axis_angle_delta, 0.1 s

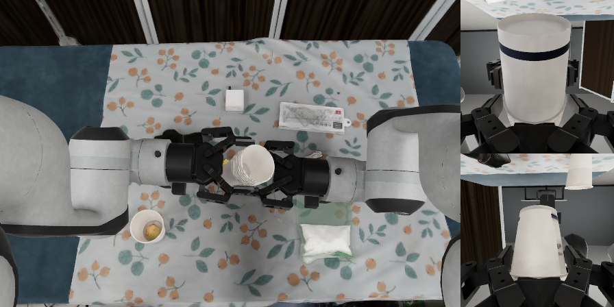R 365 6 185, -1 100 -1, -100 -1 0, 66. L 366 0 221, 5 -100 0, 100 5 2, 85. Camera 149 19 837, 36 3 -93, 10 -100 0

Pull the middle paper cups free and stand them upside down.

left position: 0.0 0.0 0.1; rotation: 0.87 -0.46 0.20 0.3; gripper: 8.5
